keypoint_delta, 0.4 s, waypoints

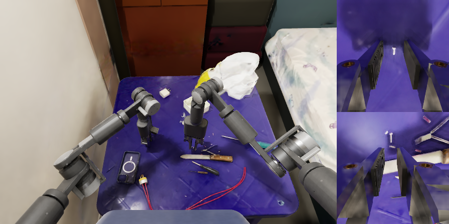R 84 904 512, 0 100 0, 97 0 -25, 15. L -122 942 561, 1 100 0, -21 0 -98, 26. Camera 957, -2 79 62, 100 3 0

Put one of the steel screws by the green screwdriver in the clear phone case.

R500500500496500501505500499 L499499501505500526494500474
